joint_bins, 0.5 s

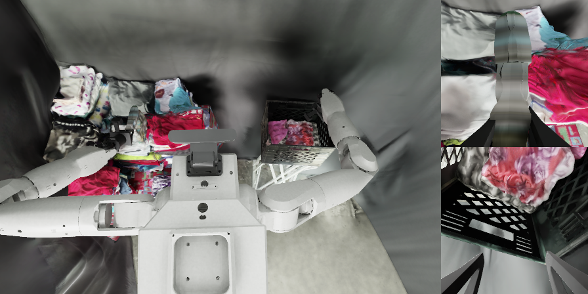R joints -53 -65 65 66 34 19 67, 627 -647 336, 13 -24 -96, 92 40 3, 68. L joints 17 98 -51 -123 95 -1 -16, 497 399 435, 80 -21 -57, -17 -98 12, 28. Camera -185 -30 1525, 47 -2 -88, -4 -100 0

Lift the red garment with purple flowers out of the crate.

139 150 137 92 142 129 96 198 126 126 123 162 170 127 198 0
